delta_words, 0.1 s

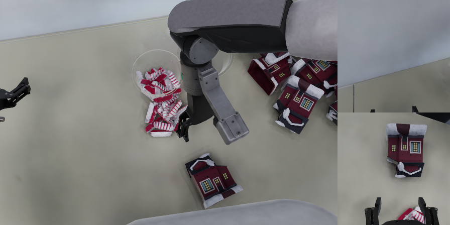R 73 759 225, 10 94 -33, -90 -5 -42, 70. L -339 669 300, 9 56 82, 99 1 -11, 70. Camera 855, 0 94 33, 100 0 0

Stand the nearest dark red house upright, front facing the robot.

R left 4 down 2 near 16 tipnear 1 tipright 1 open 1
